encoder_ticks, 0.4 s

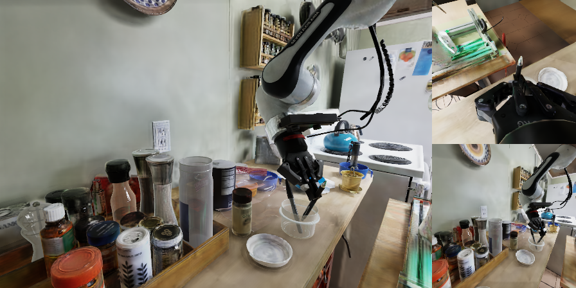R joints 34 3 -13 -143 33 110 26, 264 224 107, -61 31 -73, 47 88 -1, 10. Camera 106 730 330, 68 -71 -21, -72 -69 0
2430,2086,1896,424,2424,3305,2338,10

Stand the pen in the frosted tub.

2425,2115,1898,433,2431,3321,2320,0
